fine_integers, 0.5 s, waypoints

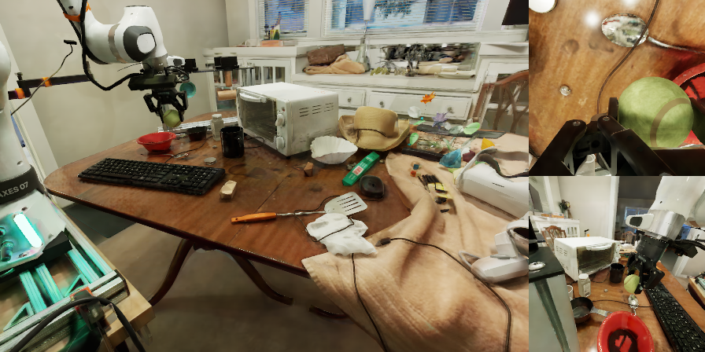R 490 228 133, 17 9 -98, -65 76 -4, 65. Camera 2 -665 378, 65 61 -45, 67 -74 -4
49006,22837,13288,-10293,27635,423,6455

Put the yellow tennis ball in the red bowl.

47108,33473,12072,-10046,27665,730,2443
